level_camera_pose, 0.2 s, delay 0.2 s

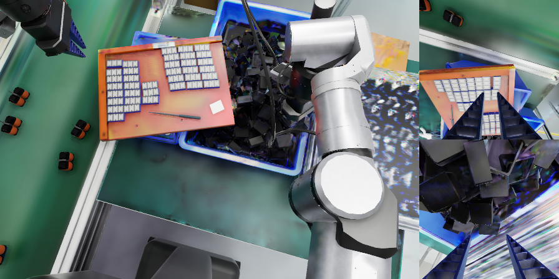R 237 670 223, 10 99 -14, 82 -1 58, 57. L -305 563 362, 8 100 0, -6 0 100, 22. Camera 820, 0 97 25, 100 0 0
R559667306510599486582499558057 L424641340508600500494500600022

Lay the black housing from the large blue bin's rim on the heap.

R561671305515598489584493554058 L424641340508600500493500600022
